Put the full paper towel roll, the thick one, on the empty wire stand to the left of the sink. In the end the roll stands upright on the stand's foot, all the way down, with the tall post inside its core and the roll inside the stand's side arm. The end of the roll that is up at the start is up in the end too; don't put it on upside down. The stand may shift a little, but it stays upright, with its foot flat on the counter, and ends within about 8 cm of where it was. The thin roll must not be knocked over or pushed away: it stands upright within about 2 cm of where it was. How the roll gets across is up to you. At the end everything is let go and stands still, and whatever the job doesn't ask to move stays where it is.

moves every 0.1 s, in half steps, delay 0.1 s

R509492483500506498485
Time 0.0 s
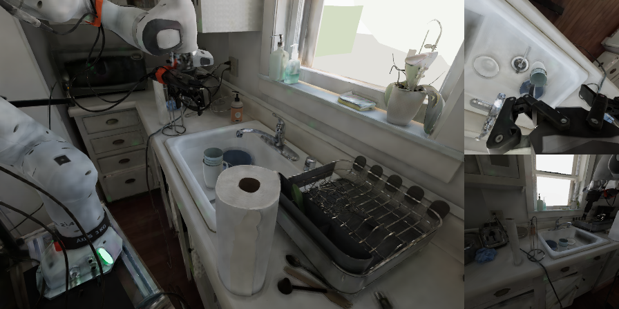C533 R460581445497598518410490543084e384496344

R515482468501514496485
R527468439501524494488
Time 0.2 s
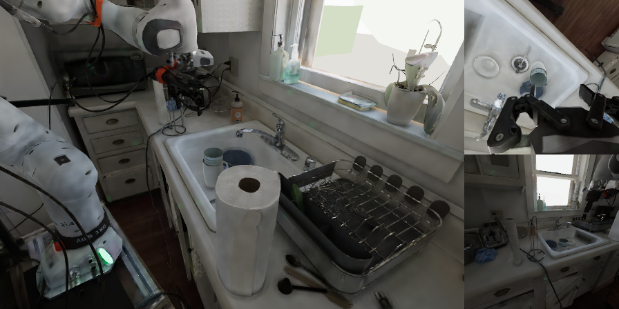C533 R460581445498598518411490545071e383497343

R537456412501534490500
R543446385502542488500
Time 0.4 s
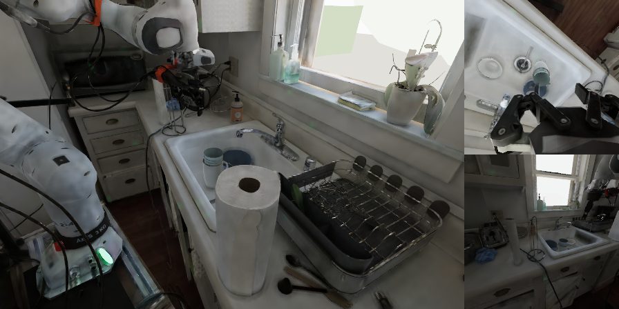C533 R463578441501598519414491551069e381497342

R543440369500546488500
R542438361500548488500
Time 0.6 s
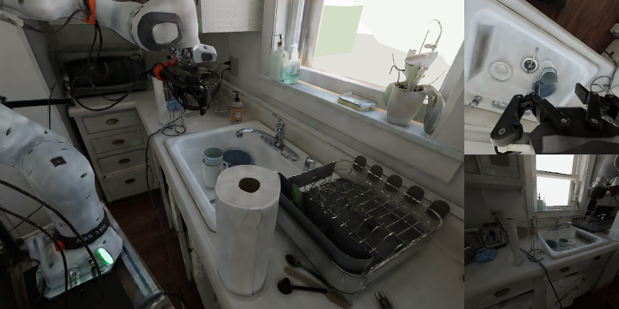C533 R468574433506598519420493560069e376499339

R543440359500550486500
R542446361502552486500
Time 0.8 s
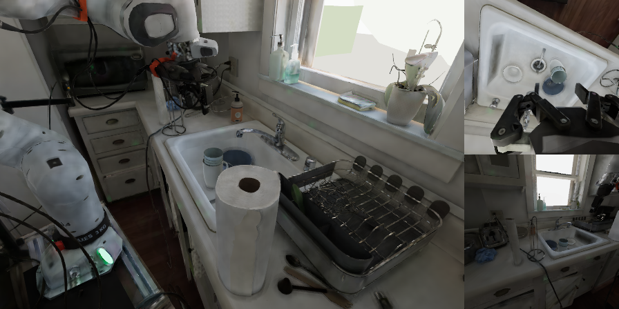C533 R472569424511598518428496569069e371501336

R542452361502552488500
R542456361500552488500
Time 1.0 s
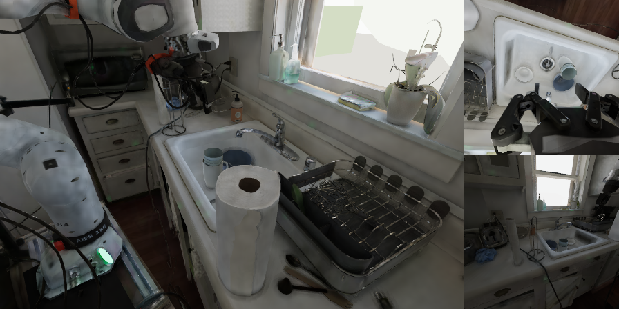C533 R476565414517597517438497578069e365504335

R542460361500552488500
R544464361500552488500
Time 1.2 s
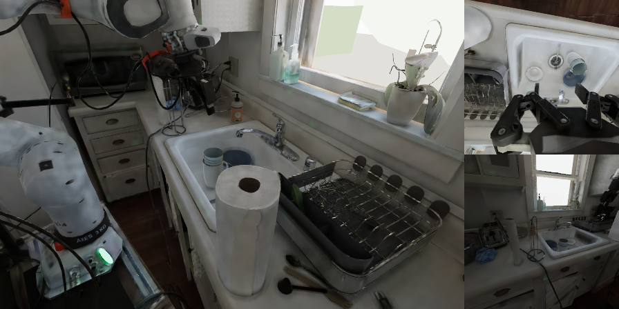C533 R480562404523596515448499586069e361506335

R544468361500550488500
R544472361499550490500
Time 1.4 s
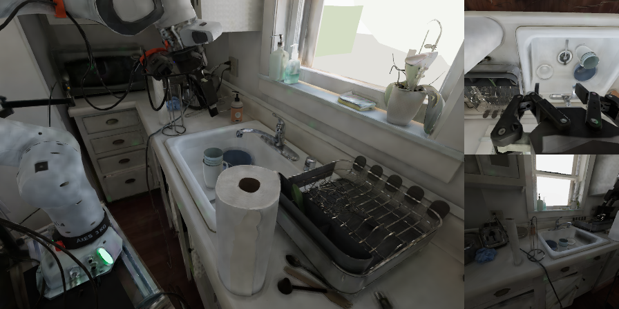C533 R484559394527595512460500591069e357507336

R547476359500552488500
R553482356502552488500
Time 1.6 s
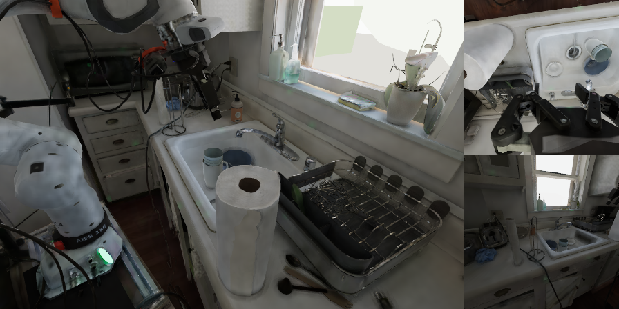C533 R487557384531595509471501596069e354508338

R559484355502552486500
R564492350502550486500
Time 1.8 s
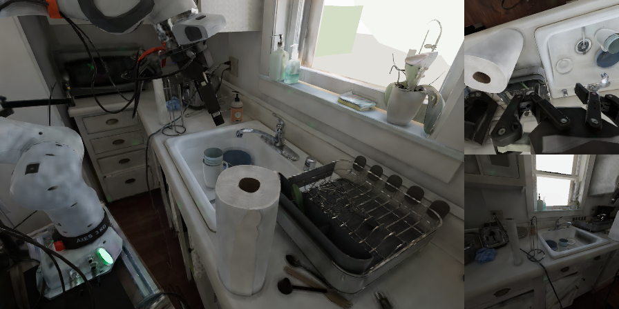C533 R491556374534594505484501599069e353508340

R569500348500548486500
R565510362500540488500
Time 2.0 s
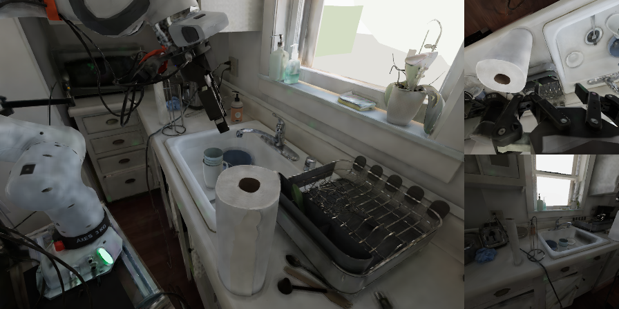C533 R495555362538592501497500600069e352508343

R561518375499534492500
R551522402499524494500
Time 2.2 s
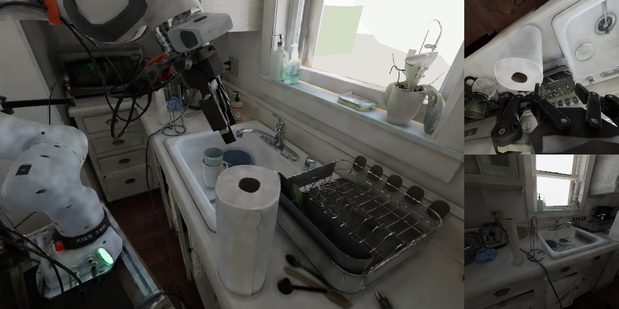C533 R499557353540591498506500600069e353507345

R542520421499518496500
R530512450498512498500
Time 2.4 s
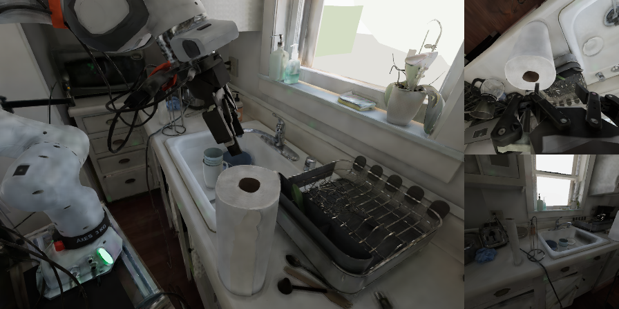C533 R502559347541591497510499599069e355506346

R520504471498508498500
R515496482496504497500
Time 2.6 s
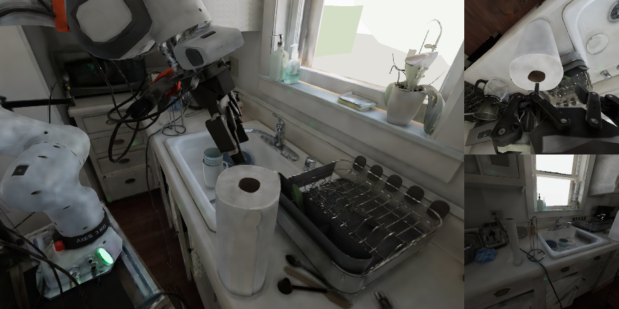C533 R503560345541591496512499599069e356505346

R512492486
R510492485
